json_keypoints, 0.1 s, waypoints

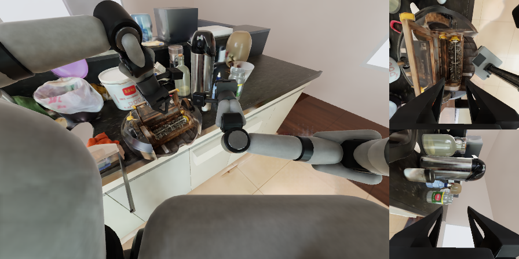R 531 -44 211, 99 -1 -10, 10 5 99, 52. L 444 176 178, 23 -16 -96, -79 -61 -8, 42. Base. Camera 63 60 458, 70 0 -72, 0 -100 0
{"right": {"points": [411.4, -42.8, 223.0, 527.1, -45.5, 175.0, 534.5, -41.8, 246.3]}, "left": {"points": [417.2, 195.8, 292.8, 420.2, 157.6, 175.0, 468.7, 195.4, 180.1]}, "base": [0.0, 0.0, 0.000]}

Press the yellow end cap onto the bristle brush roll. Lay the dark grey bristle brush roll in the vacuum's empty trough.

{"done": true}
